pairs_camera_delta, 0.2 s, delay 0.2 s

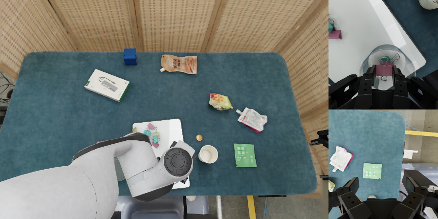R 449 146 563, -3 36 93, 5 93 -36, 85. L 22 245 768, -3 37 93, 82 54 -18, 29. Camera 869, 2 -36 -93

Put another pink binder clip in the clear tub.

R: position x=+0 y=+0 z=+0 | L: position x=+5 y=+3 z=+1 rotation rx=+0.3 ry=+0.5 rz=-0.4 grip=-29
